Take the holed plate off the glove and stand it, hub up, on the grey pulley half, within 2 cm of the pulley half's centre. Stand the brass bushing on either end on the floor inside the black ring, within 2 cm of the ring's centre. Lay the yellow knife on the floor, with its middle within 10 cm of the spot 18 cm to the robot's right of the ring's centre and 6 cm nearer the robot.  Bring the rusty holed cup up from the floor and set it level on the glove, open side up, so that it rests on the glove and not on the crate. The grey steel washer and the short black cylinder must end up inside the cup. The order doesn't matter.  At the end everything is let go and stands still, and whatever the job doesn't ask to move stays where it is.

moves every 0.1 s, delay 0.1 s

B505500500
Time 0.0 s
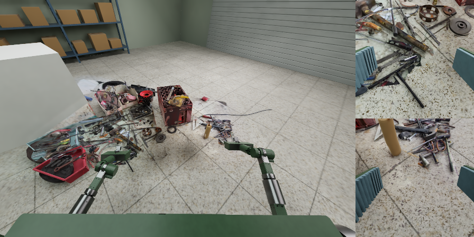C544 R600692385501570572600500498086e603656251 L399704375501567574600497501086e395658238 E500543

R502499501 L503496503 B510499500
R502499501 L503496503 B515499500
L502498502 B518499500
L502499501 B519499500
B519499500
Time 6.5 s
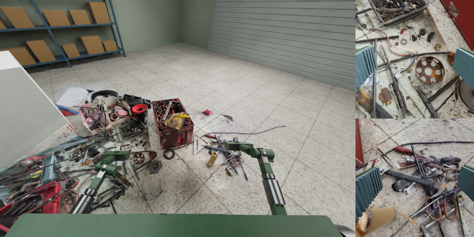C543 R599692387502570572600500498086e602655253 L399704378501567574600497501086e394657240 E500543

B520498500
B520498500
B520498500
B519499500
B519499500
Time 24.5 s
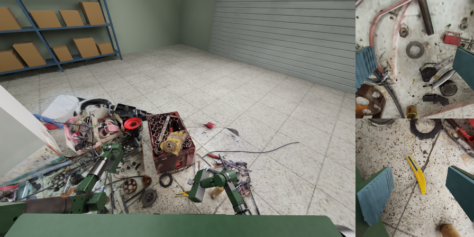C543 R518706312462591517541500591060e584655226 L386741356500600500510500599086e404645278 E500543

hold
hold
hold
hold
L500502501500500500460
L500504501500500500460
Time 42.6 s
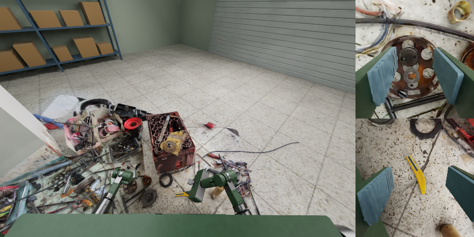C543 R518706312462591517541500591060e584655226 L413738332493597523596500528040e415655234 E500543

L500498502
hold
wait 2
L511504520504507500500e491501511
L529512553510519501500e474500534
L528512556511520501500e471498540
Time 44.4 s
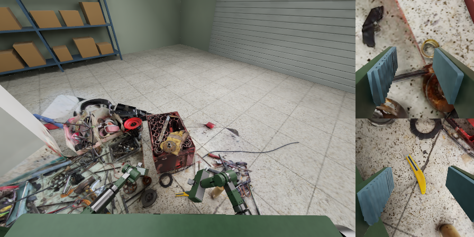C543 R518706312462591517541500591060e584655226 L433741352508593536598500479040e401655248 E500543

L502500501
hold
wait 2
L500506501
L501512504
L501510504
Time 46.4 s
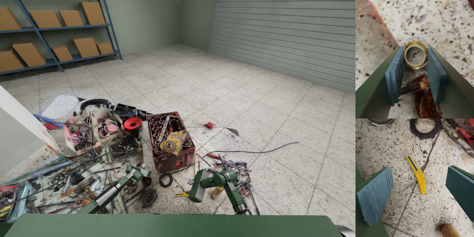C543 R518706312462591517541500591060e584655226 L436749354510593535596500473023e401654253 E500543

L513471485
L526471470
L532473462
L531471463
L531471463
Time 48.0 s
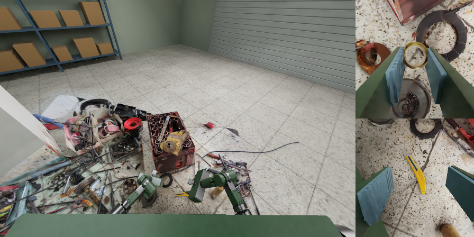C543 R518706312462591517541500591060e584655226 L464733333509593535597500474023e414656236 E500543

L537523506e523496520
L524514504e515497513
L510505502e506499505
L502500501
hold
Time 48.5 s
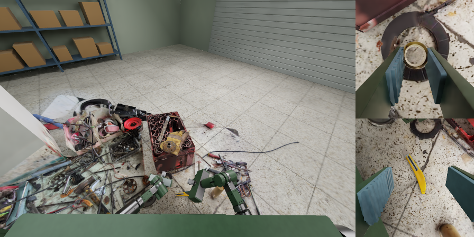C543 R518706312462591517541500591060e584655226 L477741335510593535597500474023e422654244 E500543

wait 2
L501505503500501500490
L503509507
L503510508500501500490
L502512505
L500513502e495499510
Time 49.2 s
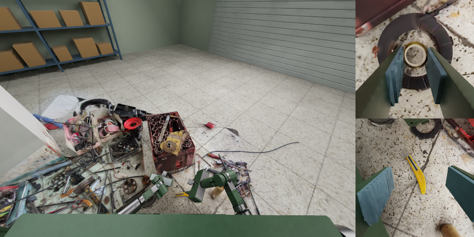C543 R518706312462591517541500591060e584655226 L478746338510593535596500472023e423654247 E500543

L500511501e494500509
L499508501
L500505500
L500503500500500500517
L500501500500500500517
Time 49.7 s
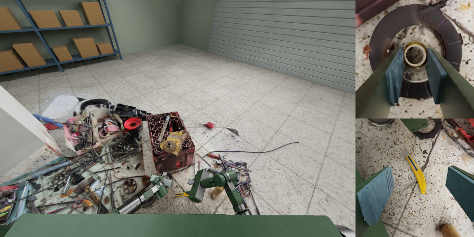C543 R518706312462591517541500591060e584655226 L478749338510593535596500473026e422654250 E500543

L500500500500500500511
hold
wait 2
L500486500
L500472500
L504461489501499500500
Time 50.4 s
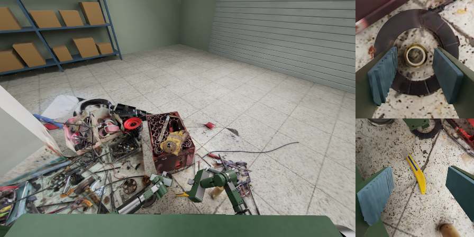C543 R518706312462591517541500591060e584655226 L478743339510593536596500473039e421654247 E500543

L506454478501497500500e494505475
L507452475501497499500e495504475
L505451480502497499500
L505449487502497500500
L506447493501497500500
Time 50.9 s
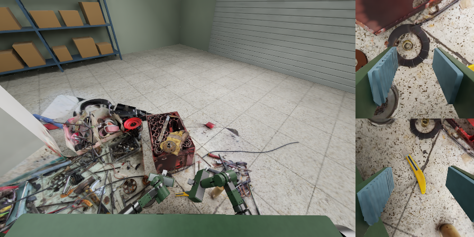C543 R518706312462591517541500591060e584655226 L480717329508592538598501478039e421655240 E500543

L506448504501497499500
L505449514502497499500
L505451525502497500500e510495532
L505454532502497500500e509493542
L503457539503497499500
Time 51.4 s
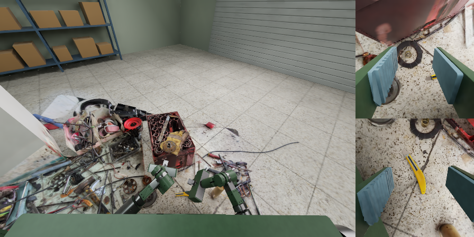C543 R518706312462591517541500591060e584655226 L483691338506591542599501483039e428652248 E500543

L503460541502497499500
L503463543502497500500
L504464544502497500500e503482552
L504465545502497499500e498479555
L502466548502497500500
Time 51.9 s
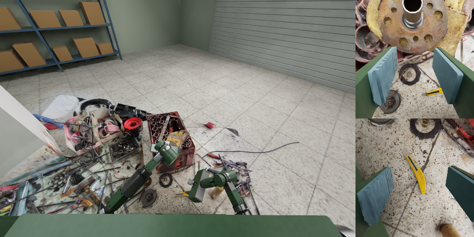C543 R518706312462591517541500591060e584655226 L485672360505589545599500489039e433646269 E500543

L502480528
L501493508e498496510
Le495500503
hold
hold
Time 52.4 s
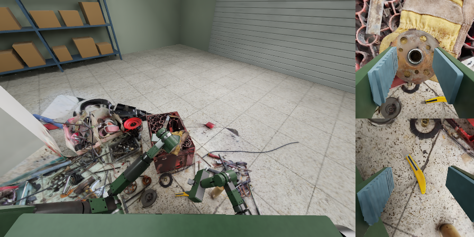C543 R518706312462591517541500591060e584655226 L485667367504589546600500491039e433641279 E500543

hold
L501506502
L501511505501499500500
L501510504
L500511502e485500509
L500513501e481500510
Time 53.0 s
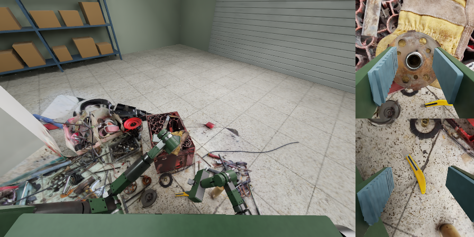C543 R518706312462591517541500591060e584655226 L486672368504589546600500492039e432641279 E500543

L498514501
L499514500
L500510500
L500507500e490499506
L500503500500500500460e491499507
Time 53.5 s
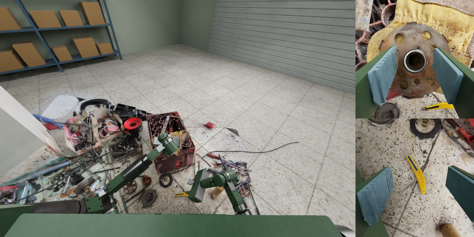C543 R518706312462591517541500591060e584655226 L486677368504589546600500492039e427642281 E500543

L498500501500500500460
L500500500500500500476
L500500500500500500479
L500500500500500500479
L500500500500500500479
L500492500
L500484500
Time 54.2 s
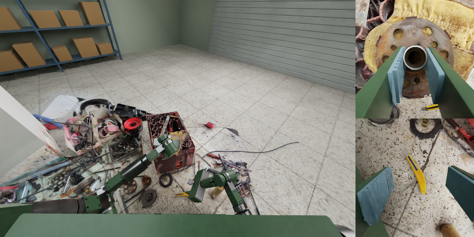C543 R518706312462591517541500591060e584655226 L485677368503589546600501492021e424642281 E500543

L498478483500508500490
L496474466500517500490
L494475460500519500490
L494475459500519500490
L495475459500519500490
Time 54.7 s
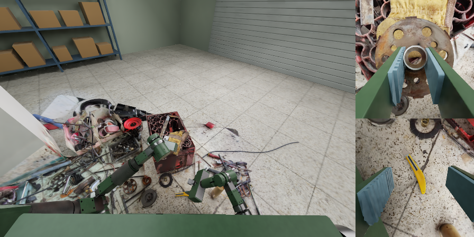C543 R520705313462591518544500590060e583654226 L486662355517589543593500463021e419643283 E500543

L495475459500519500490
L495475460500519499490e494506489
L494475460500519500490e500506488
L497486476500510500490
L500496494
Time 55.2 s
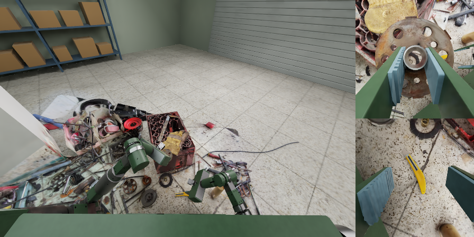C543 R518706312462591517541500591060e584655226 L481651334529589536578500438021e413647276 E500543

hold
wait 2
L500503501e498501499
L500512501499501500490e493503495
L500524501499503500490e486506489
L499536500499505500490e479508483
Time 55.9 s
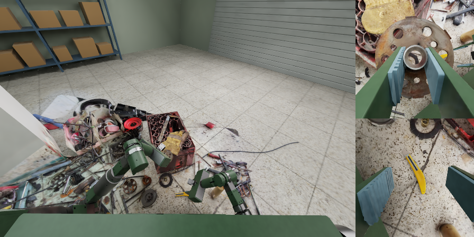C543 R518706312462591517541500591060e584655226 L482656334530589536577500436021e409648273 E500543

L496546498499506500490e473509478
L493556495499506500490e469509474
L490563492499507501490e466508471
L485568488499507501490e464506469
L480570483499507500490e461504467
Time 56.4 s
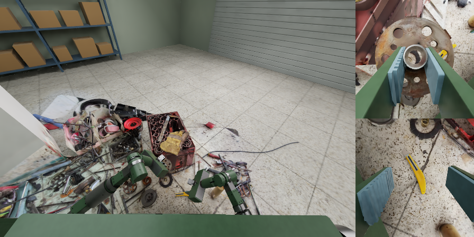C543 R518706312462591517541500591060e584655226 L478685332534589531569499427021e394651260 E500543

L476571479499508500490e460501466
L472569475500507500490e461498466
L468565472500506500490e463496467
L466560470500506500490e466494470
L466552471500505500490e469492474
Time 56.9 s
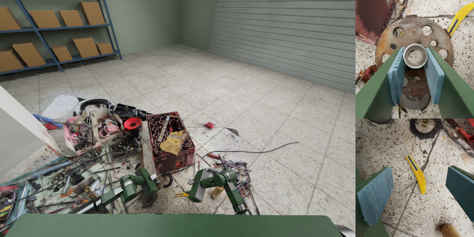C543 R518706312462591517541500591060e584655226 L463720319538589526558499419021e375651244 E500543

L468543473500504500490e473492479
L473534477500504500490e479492483
L479524482500503500490e485494488
L487513490e491496493
L496505496e497499497
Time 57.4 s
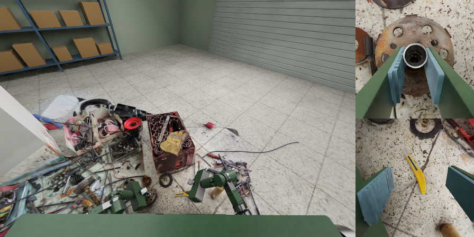C543 R518706312462591517541500591060e584655226 L451737308539589524554499416021e365647235 E500543

hold
hold
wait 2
L498505500501500500490
L496511500
L496510500
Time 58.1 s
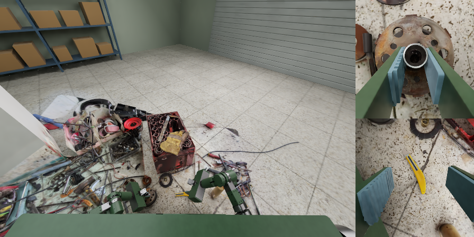C543 R518706312462591517541500591060e584655226 L450739308539588525554500416021e365647235 E500543

L499510500
L500512500
L500509500
L501506500
L501503500500501501515
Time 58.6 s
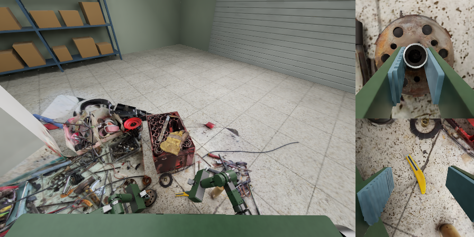C543 R518706312462591517541500591060e584655226 L449744307539589525554500416021e366648235 E500543

L500500500500501501515
L500499500500500500509
hold
hold
hold
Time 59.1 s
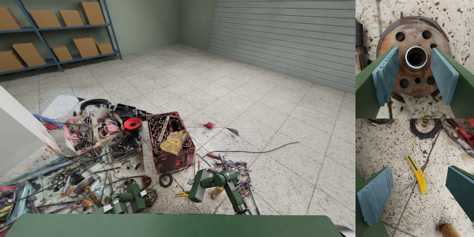C543 R518706312462591517541500591060e584655226 L450744308539589525553500415035e366648234 E500543

L500484500
L500467500
L492473502499492500490
L484485505497483501490
L490495501498489501500
L499498500
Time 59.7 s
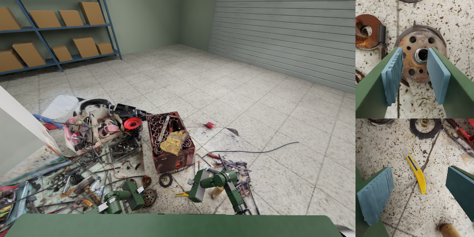C543 R518706312462591517541500591060e584655226 L446732310535589528565499424026e365648230 E500543

hold
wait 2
L495501505500497500500e503501499
L484502519498487501500e511505497
L468503533496474502500e522509496
L454504538495463503500e532511493
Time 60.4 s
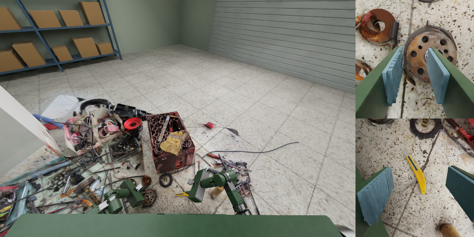C543 R518706312462591517541500591060e584655226 L439733317527591532579498439026e371650228 E500543

L443506533494456503500e538511492
L438509521493454502500e541510491
L439511505492454501500e541508491
L447512492492458501500e537506492
L460511485493468501500e530504494
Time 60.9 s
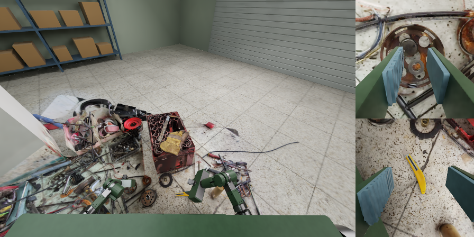C543 R518706312462591517541500591060e584655226 L407738325496596528598499518026e388654225 E500543

L477507488496481500500e519502496
L492503495499492500500e507501498
L499500499
hold
hold
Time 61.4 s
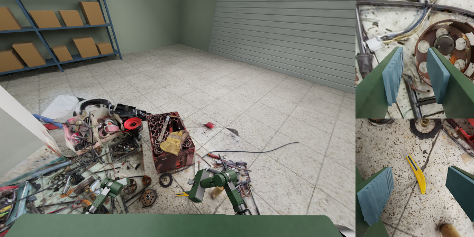C543 R518706312462591517541500591060e584655226 L401740322491597524594500535026e395655223 E500543

hold
L500506499
L500512498499501500500
L500510499
L500510500
L500513501
L500514500
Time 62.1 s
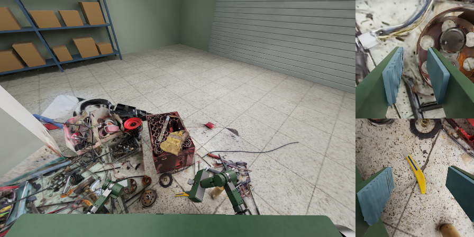C543 R518706312462591517541500591060e584655226 L401746321491597523594501534026e395655224 E500543

L500507501
L500504500
L500504500
L500503500500500500474
L500501501500500500474
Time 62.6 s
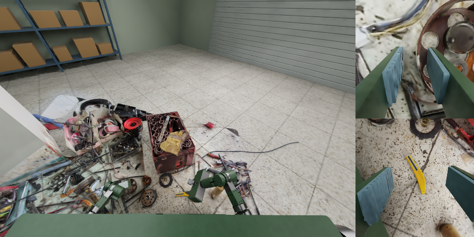C543 R518706312462591517541500591060e584655226 L401749321491597523594501534010e395655225 E500543

L500500501500500500489
L500500500500500500494
L500500500500500500494
L500500500500499500494
L500485500
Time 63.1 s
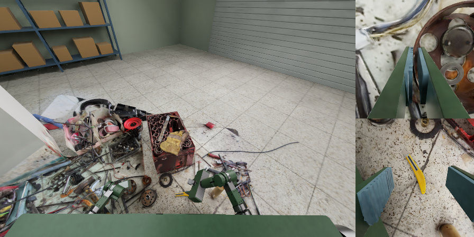C543 R518706312462591517541500591060e584655226 L401749321491597523594501534006e395655225 E500543

L500470500
L502456501501502500494
L503449502501504500494
L506447505500504500494
L509448507500504500494
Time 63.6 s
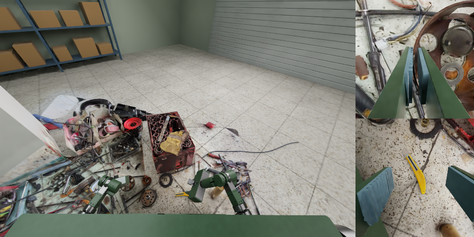C543 R518706312462591517541500591060e584655226 L402727321491597523595501531006e394655224 E500543

L514448511500505499494
L517449513500505499494
L520451516501504500494
L522453518501504500494
L525454520500504500494
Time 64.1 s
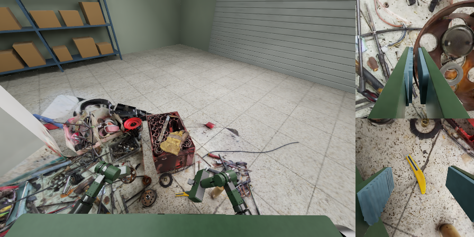C543 R518706312462591517541500591060e584655226 L410703327494597523597501523006e396655233 E500543

L527455522501504500494
L530457524501504500494
L531459524500504500494
L532461525501504500494
L533463526501505500494
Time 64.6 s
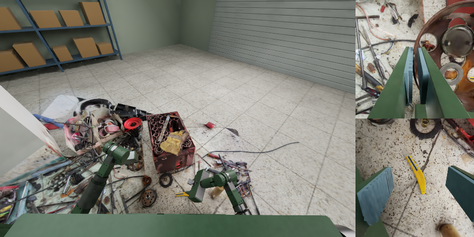C543 R518706312462591517541500591060e584655226 L427679340496597524599501515006e407653257 E500543

L535464527500505499494
L536465528500504499494
L521479517
L506493505
hold
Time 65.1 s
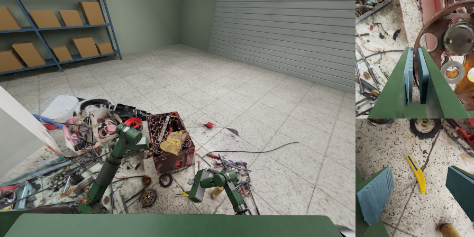C543 R520705313462591518544500590060e583654226 L443665353499597525600500506006e417646277 E500543

hold
hold
hold
hold
L504500505501501500494e501499503
L516502515501503500494e506495510
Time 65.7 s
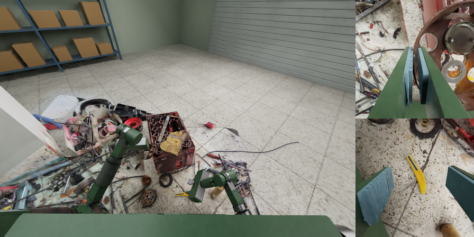C543 R520705313462591518544500590060e583654226 L443665353499597524600500506006e419645278 E500543

L532503527500506500494e513488521
L545503536500509500494e519482529
L552502541501510500494e522478533
L554502540501510499494e522475533
L552501536500510500494e522474531
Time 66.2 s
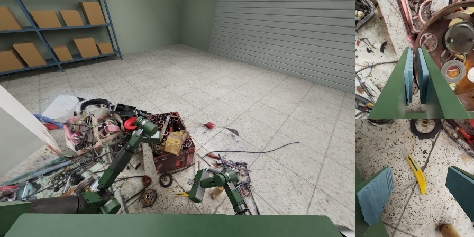C543 R518706312462591517541500591060e584655226 L460669366501597525600500496006e424640284 E500543

L545500530500509500494e520474527
L535498522501507500494e515479520
L521498513501504500494e509487512
L508499505e504494505
hold
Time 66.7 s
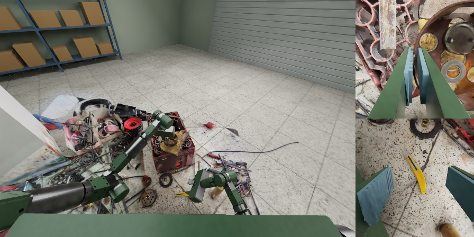C543 R518706312462591517541500591060e584655226 L478670378504597524599500484006e432630295 E500543

hold
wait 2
L500506500
L500512501
L500510500499499500494
L501510500e488499507
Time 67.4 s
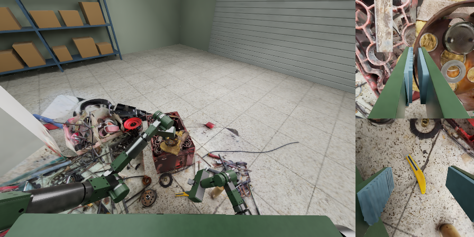C543 R520705313462591518544500590060e583654226 L481672380505597524598500481006e432629299 E500543

L500513500e484500507
L498511501
L500507500
L500505500
L500503500500500500516e493499504
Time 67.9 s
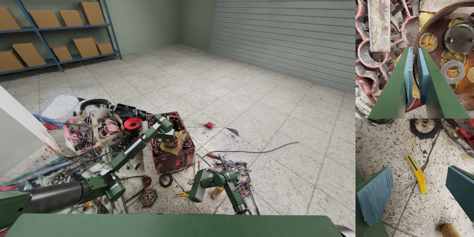C543 R518706312462591517541500591060e584655226 L478677378504597524599500484006e427630296 E500543

L500501500500500500516e493499504
L499500500500501500508
hold
hold
hold
